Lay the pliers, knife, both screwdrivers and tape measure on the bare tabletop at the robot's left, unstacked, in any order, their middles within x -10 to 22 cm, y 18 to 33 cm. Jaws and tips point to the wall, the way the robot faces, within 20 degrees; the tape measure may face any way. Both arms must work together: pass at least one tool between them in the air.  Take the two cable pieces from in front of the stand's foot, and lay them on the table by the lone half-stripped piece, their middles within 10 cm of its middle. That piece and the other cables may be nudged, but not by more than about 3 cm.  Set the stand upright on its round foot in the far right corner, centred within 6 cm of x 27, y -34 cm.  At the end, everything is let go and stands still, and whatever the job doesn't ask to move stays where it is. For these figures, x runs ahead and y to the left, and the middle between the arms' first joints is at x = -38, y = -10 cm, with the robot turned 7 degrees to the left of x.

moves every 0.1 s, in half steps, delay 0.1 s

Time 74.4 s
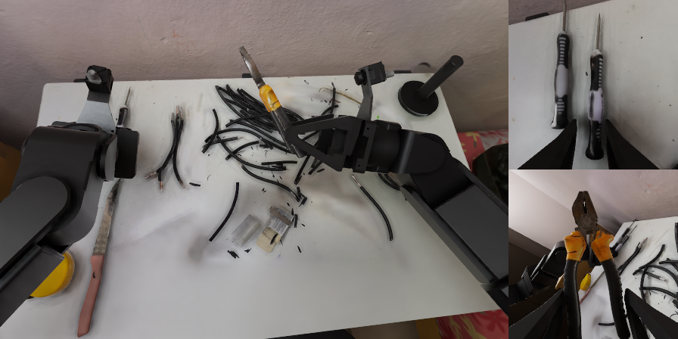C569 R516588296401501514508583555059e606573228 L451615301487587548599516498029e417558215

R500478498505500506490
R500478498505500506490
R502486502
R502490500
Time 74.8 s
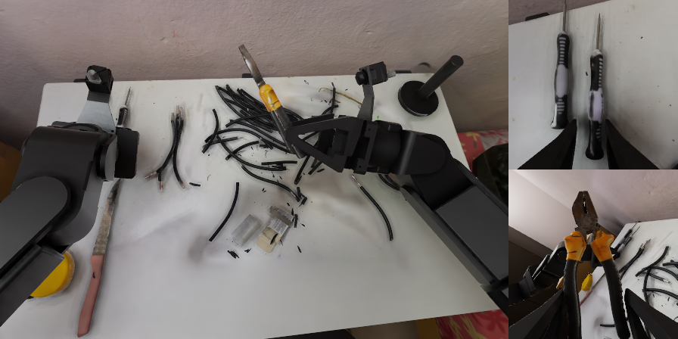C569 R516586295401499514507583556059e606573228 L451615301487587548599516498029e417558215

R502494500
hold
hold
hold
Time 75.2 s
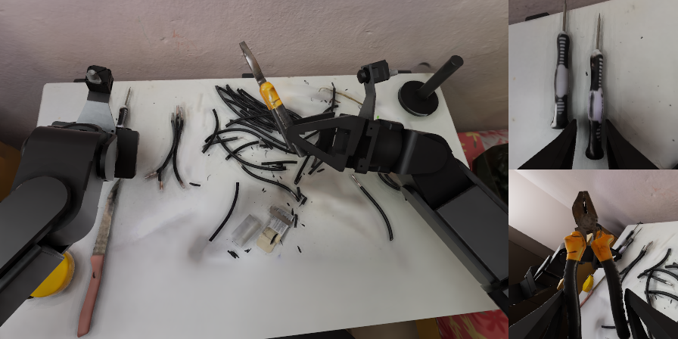C569 R516585295401498514506582556059e606574227 L451615301487587548599516498029e417558215

hold
R493490489495502510490 L500482506
R484478479490504519490 L499462514
R475470464488504525490 L501436516
R467464459488502529490 L506412523506502499500
R463462461490500527490 L518396524515506489500
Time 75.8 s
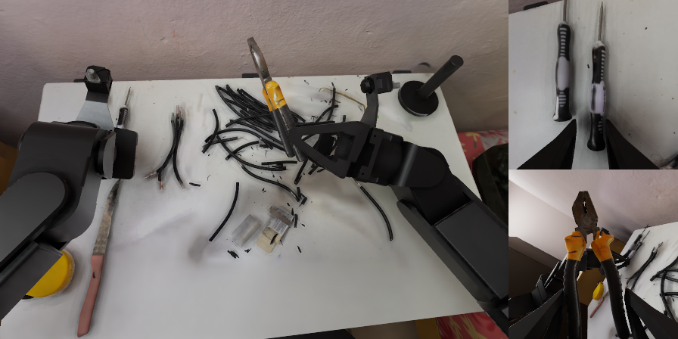C569 R515582292403487519498587550059e606577223 L451614299486590542599516498029e417557215

R465464467492500525490 L530392523522508480500
R478474480497500516490 L541406511527510464508
R487488491 L548418506530512450508
R492492497 L545432490528510448510
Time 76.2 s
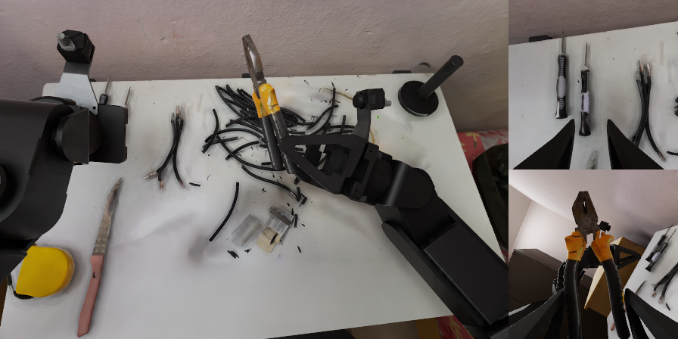C569 R511578287405476521488588545059e604581218 L456600301505586551600497495034e413555212

R492492497 L545438486528510448507e489540435
R492494497 L549430488530512448510e497542440
R492496499 L549428490531508446507
R492496499 L549428490528510448509
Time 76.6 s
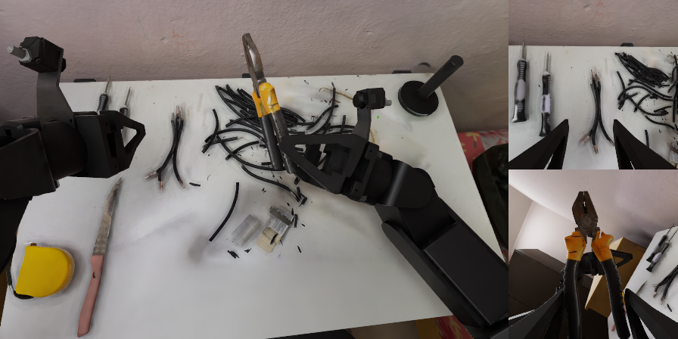C569 R511577287405475521487588545059e603581218 L465593297539568562591462485047e411563199

R496498500 L551430490528510448507
L553430492529508446510
L551436488527510446507
L543442490526508448509
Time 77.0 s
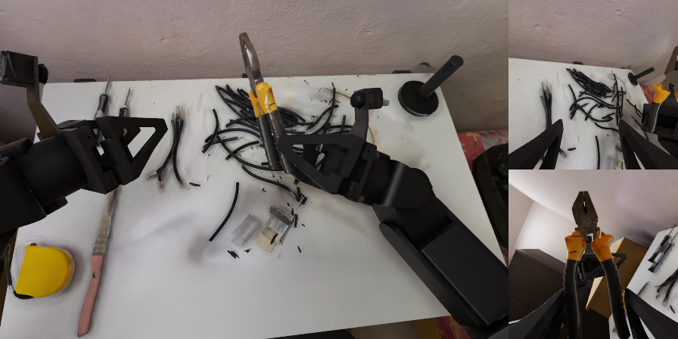C569 R510577287405475521487588545059e603581218 L476582293565536567568434469058e413570190

L535450495524506448507
L537452495522506448510
L536456497522506448507
L540460501517504459506e562542507
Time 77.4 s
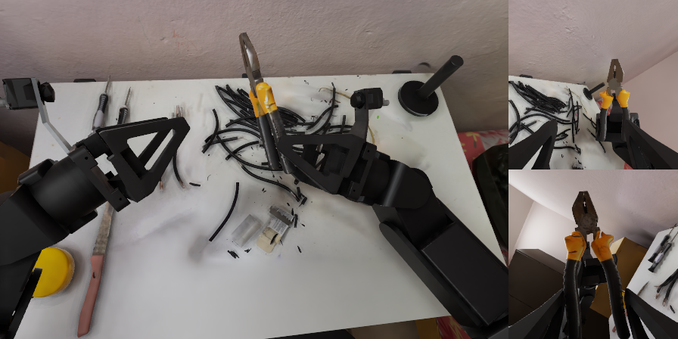C569 R510577287405475521487588545059e603581218 L485573290577497564536420453070e421578187

L543470512510500473500e559534513
L541468515509500485500
L534474521506498497500
L517476517506498500500
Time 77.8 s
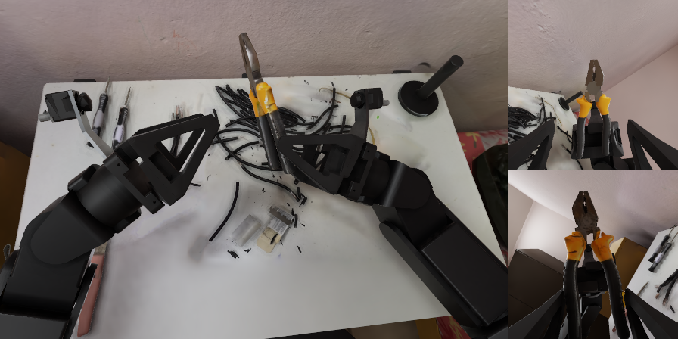C569 R510577287405475521487588545059e603581218 L493572290576482563522417449074e431584188

L509470511506500499500
L505466510508500499500
L505466510508500499500
L505466510508500499500
L505464510508500499500
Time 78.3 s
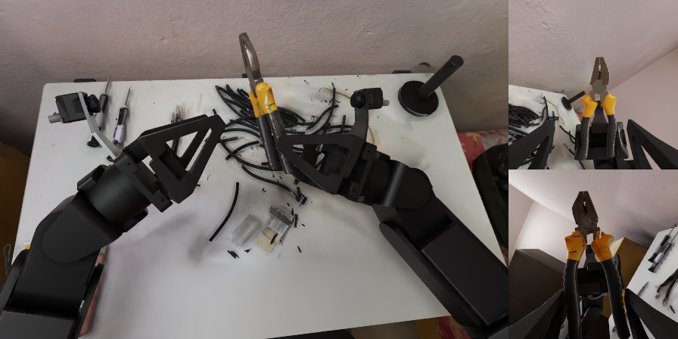C569 R510577287405475521487588545059e603581218 L494573291575482564523416450074e432585188

L503470508508502499500
L502480502
L502490502
L500496500
